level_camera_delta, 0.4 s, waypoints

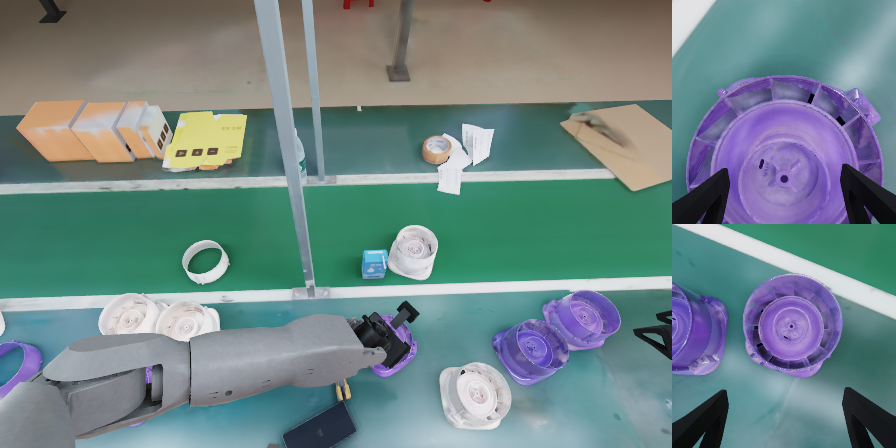R 671 705 230, -23 84 48, 90 1 43, 71. L 126 844 243, 32 90 28, 64 1 -77, 69. Base. Head 0 55. Camera 907, 0 82 58, 100 0 0

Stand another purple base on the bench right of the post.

R500500500500500500501 L506471491499501500501 B500500500
